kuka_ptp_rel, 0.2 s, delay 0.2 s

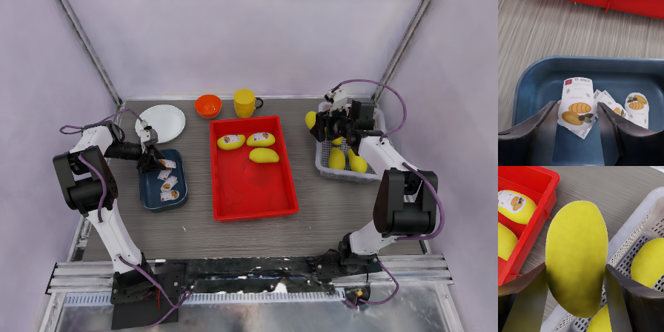R joints -9 87 57 -4 -28 -16, 426 -293 173, 79 37 -49, 40 -91 -3, 53. L joints 12 123 92 -66 59 95, 403 263 88, 12 -85 -51, -99 -17 5, 41. Camera -162 21 923, 52 -6 -85, -11 -99 0

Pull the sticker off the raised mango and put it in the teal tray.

R: PTP_REL {A1 -2.33, A2 5.34, A3 3.70, A4 1.68, A5 7.82, A6 4.17}
R: GRIP(13.1)
L: PTP_REL {A1 -0.06, A2 0.14, A3 0.09, A4 -0.17, A5 -0.04, A6 0.20}
L: GRIP(0.0)
